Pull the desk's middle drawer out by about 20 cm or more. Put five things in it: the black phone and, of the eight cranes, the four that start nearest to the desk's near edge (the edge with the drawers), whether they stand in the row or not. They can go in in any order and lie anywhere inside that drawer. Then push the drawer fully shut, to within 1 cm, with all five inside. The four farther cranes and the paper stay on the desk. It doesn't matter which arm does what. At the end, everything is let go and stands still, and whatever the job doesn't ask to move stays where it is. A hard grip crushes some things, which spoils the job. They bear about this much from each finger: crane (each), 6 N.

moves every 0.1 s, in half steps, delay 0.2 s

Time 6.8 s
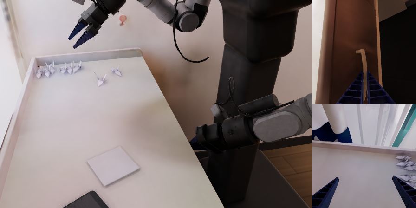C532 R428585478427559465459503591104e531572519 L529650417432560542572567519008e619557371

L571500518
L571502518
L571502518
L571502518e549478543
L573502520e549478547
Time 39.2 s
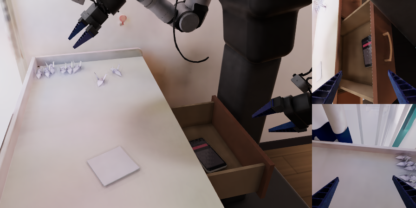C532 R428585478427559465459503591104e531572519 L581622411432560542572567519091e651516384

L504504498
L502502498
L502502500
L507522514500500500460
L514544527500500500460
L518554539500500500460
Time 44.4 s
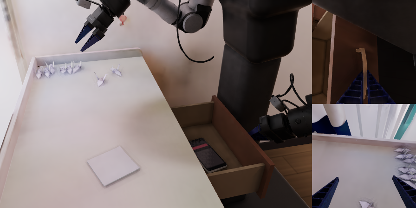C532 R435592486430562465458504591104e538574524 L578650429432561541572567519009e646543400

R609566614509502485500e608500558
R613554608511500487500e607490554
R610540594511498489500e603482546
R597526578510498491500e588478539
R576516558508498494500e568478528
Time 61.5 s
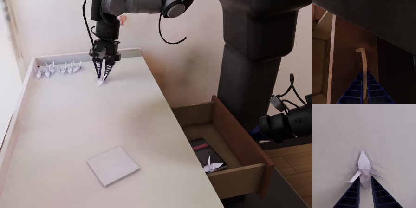C532 R449629495483596476403488519022e518560539 L578650429432561541572567519009e646543400

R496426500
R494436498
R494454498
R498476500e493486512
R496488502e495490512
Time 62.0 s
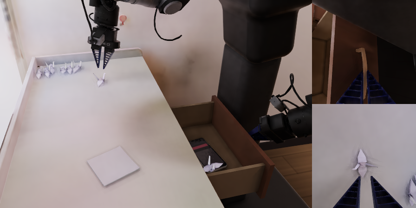C532 R449617494483596476402488518021e515557541 L578650429432561541572567519009e646543400

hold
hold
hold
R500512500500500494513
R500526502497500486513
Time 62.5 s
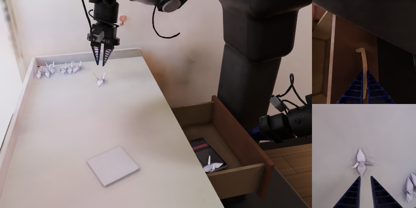C532 R449614495483596476403488519021e514555542 L578650429432561541572567519009e646543400

R502540504497500478508
R502544504497502476500
R500532502497502482500
R500526500499502490500e482482493
R500526498500500494500e486486499
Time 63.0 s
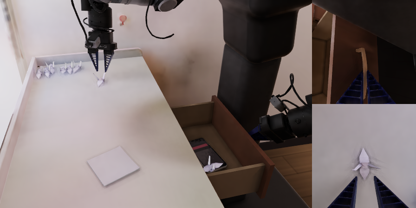C532 R449622495497596474402502518033e510553537 L578650429432561541572567519009e646543400

R502524504502500496500
R502516502
R500512496
R500514496
R500516496
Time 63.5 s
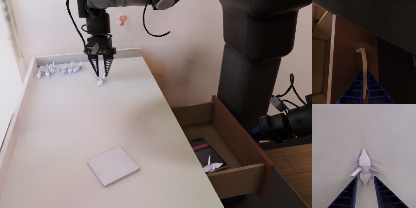C532 R449627495501596473402506519033e508551536 L578650429432561541572567519009e646543400

R502516498e494494498
R502512498e494492500
R500506502
hold
hold
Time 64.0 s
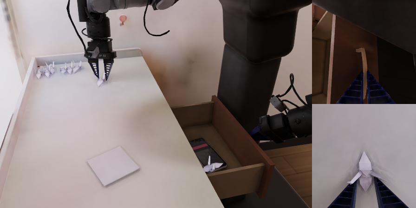C532 R449630494501596473402506519033e507551535 L578650429432561541572567519009e646543400

hold
hold
R500500500500500498486
R500500500500500498486
R500500500500500500492
hold
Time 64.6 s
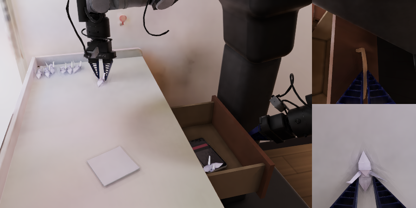C532 R449630494501596473402506519025e507551535 L578650429432561541572567519009e646543400

hold
hold
R500484502
R500468502498500498500
R498444500
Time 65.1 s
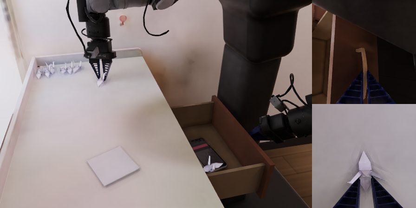C532 R449630494501596473402507519022e507550535 L578650429432561541572567519009e646543400

R496426498
R494434496
R494454496
R498478498
R496490498e494488508
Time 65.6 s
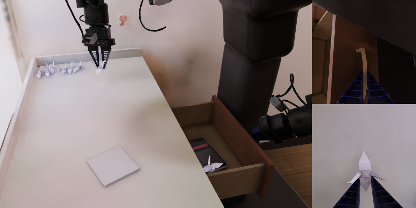C532 R450617494502596473402508519022e505547538 L578650429432561541572567519009e646543400

R498496500e496490506
hold
hold
hold
hold
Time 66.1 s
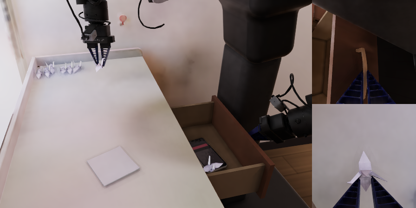C532 R449615494502596472402508519022e505546539 L578650429432561541572567519009e646543400

hold
R513498479500498502500
R528498460500494502500
R543504447500490502500
R545504445500492502500
R549504441498492502500
R530502464498494500500
R530504466500492500500e498496500
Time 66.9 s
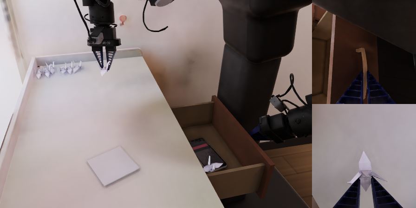C532 R457614483501596472401505515022e506549538 L578650429432561541572567519009e646543400

R537502454500492502500e496498496
R547500441500490502500
R530500462500494502500
R530500462500494502500
R537502454498494502500
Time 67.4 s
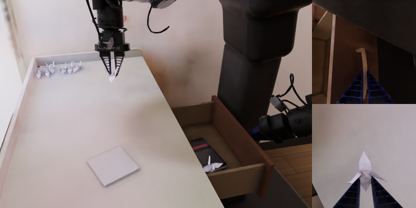C532 R466615471502596471400505509022e507550536 L578650429432561541572567519009e646543400

R548502439498490502500
R530502466500494502500e493496490
R536502468500492500500e494496492
R542502461500492502500
R557504447498490502500
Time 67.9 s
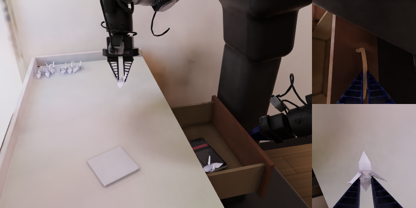C532 R474615461502595470400503504022e507552532 L578650429432561541572567519009e646543400

R536502468498492502500
R541504476500492500500
R554508473500492500500
R570510464498490500500e503508488
R543506479500494500500e498498496
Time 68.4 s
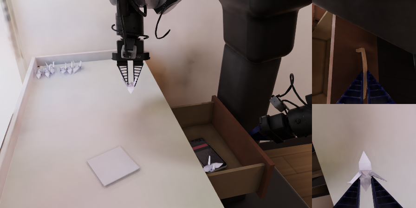C532 R485615452502595470400501497022e508554528 L578650429432561541572567519009e646543400

R543506485500492502500
R559508484498492502500
R579512481498488498500
R549508489500492498500
R548508497500494500500
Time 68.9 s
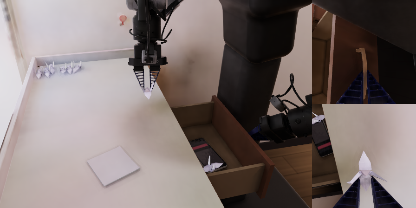C532 R499617446503595468400500491022e510557526 L578650429432561541572567519009e646543400

R562510500498492500500e509506510
R580514499498488498500e511508509
R548510503500492500500
R550512503500494500500
R560518502498494500500
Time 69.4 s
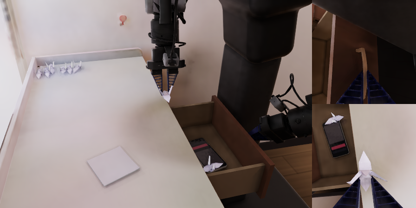C532 R513619444506594468401500484022e512559527 L578650429432561541572567519009e646543400

R580524503498490498500
R550514503500494498500
R542528501500494498500
R540546502500494498500
R556560505500494496500
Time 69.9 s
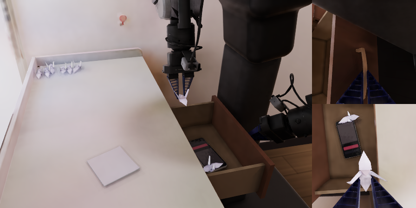C532 R525623445507594467402500479022e517563528 L578650429432561541572567519009e646543400

R532536504
R520544505
R508562502
R514578507502498500500
R510550505
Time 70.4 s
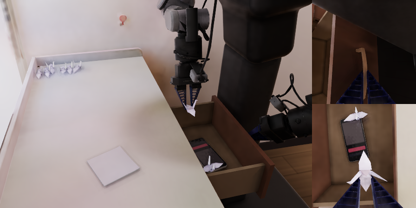C532 R532634444508593466403500476022e522566529 L578650429432561541572567519009e646543400

R508550506
R502562500
R504576508
R504568506
R504560506
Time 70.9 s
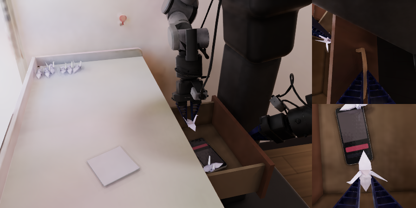C532 R534649444508594466403499475022e526569529 L578650429432561541572567519009e646543400

R502548504
R502540506
R504522506502500500512
R504508504502500498512
R502480506500500498507
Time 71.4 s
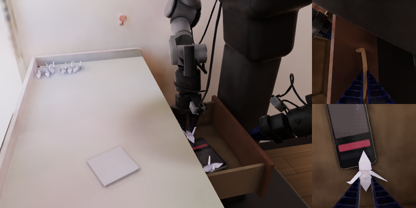C532 R534661445508594466403500475024e529571527 L578650429432561541572567519009e646543400

R499458510
R494432506
R494418502
R490400501e487490515
R490390501e485490509
